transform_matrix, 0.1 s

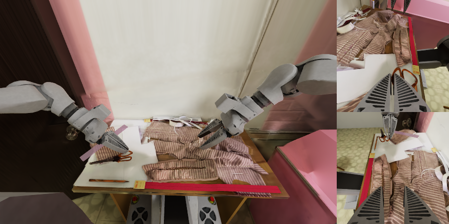R 156 -112 129, 2 62 -79, 100 -6 -2, 54. L 152 217 78, -11 -68 -73, -97 -9 22, 6. Base. Camera -231 26 549, 82 1 -58, 0 -100 0
right matrix: 0.056 0.998 0.022 0.156 0.785 -0.058 0.617 -0.112 0.617 -0.018 -0.787 0.129; gripper: 0.054
left matrix: 0.215 -0.971 -0.107 0.152 -0.730 -0.087 -0.678 0.217 0.649 0.224 -0.727 0.078; gripper: 0.006
base: 0.000 0.000 0.000

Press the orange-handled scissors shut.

left matrix: 0.223 -0.969 -0.104 0.146 -0.726 -0.093 -0.682 0.229 0.651 0.228 -0.724 0.058; gripper: 0.000
